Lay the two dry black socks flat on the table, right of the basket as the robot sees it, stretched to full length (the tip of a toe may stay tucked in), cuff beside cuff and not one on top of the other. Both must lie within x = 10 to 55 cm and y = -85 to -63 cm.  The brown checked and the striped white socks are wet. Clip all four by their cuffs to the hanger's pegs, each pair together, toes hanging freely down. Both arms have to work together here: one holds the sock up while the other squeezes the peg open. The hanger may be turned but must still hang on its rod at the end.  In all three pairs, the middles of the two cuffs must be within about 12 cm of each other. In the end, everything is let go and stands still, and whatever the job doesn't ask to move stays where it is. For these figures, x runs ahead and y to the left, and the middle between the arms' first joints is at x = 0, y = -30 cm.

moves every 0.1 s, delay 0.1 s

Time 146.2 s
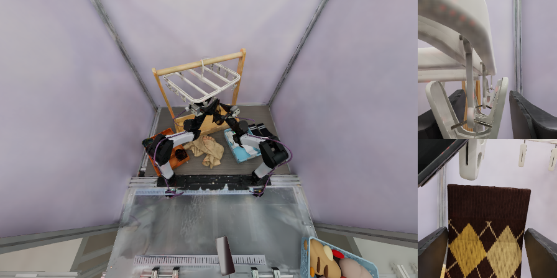C559 R509644397440448560575490566068 L506621389548427548570499428037

L497498499501504499475
L497499500501503499475
L498499499501502500482
L503501497500503500493
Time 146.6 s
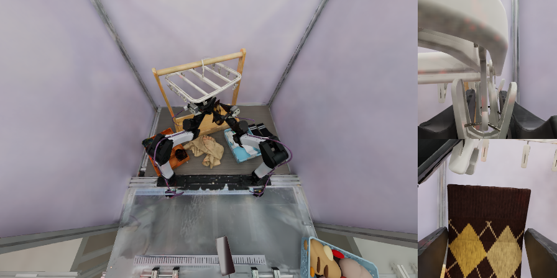C559 R509644397440448560575490566068 L505620389548426547569498427019

L503502498500502501494
L503502498500502501494
L502502498500501501494
L503502499500501501504
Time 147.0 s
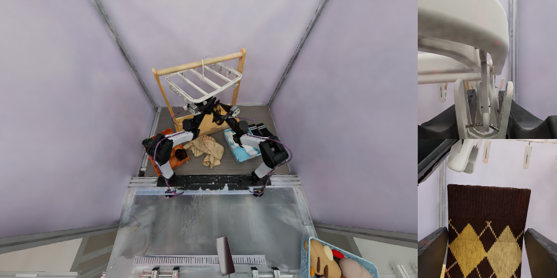C559 R509644397440448560575490566068 L504620389548426547568498427019

L502502499
L501502500
L501502500
L501502500
L501502500
L501502500
L501502500
L501502500
L501502500
L501502500
L501502500
L501502500
R500497499 L501502500
R500495498 L501502500
R500495498 L501502500
R500493498 L501502500
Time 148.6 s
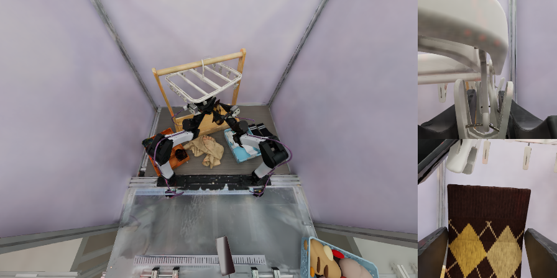C559 R509643397440447560575490565068 L504620389548426546568498427019

R500491497 L501502500
R500489497
R500490497 L501502500
R501489496
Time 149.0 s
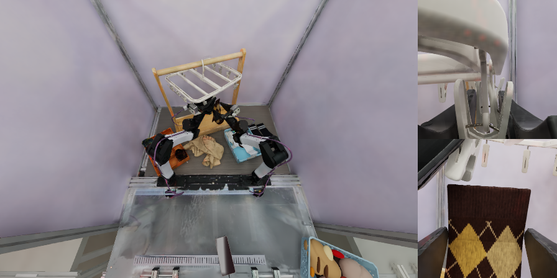C559 R509642397440447560575490565068 L504620389548426546568498427019

R500488496 L501502500
R500488496
R500489496 L501502500
R501493497
